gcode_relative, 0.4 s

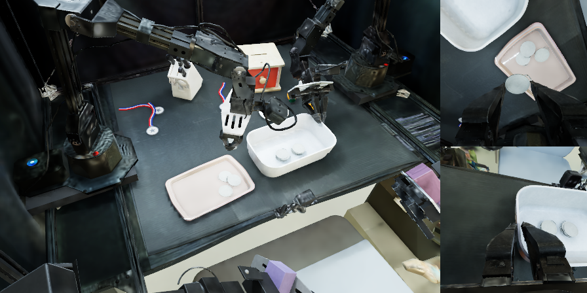R -144 -167 72, -86 8 -51, -3 98 20, 5. L -160 137 130, 2 2 -100, -84 55 -1, 36. Camera -635 377 680, 62 -28 -73, -41 -91 0

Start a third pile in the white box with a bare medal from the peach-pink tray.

T1 G91 G1 X0.0 Y0.0 Z0.0 A0.0 B0.0 C0.0 S0.9
T2 G91 G1 X-10.1 Y-79.7 Z-28.1 A-0.3 B0.1 C27.8 S25.3
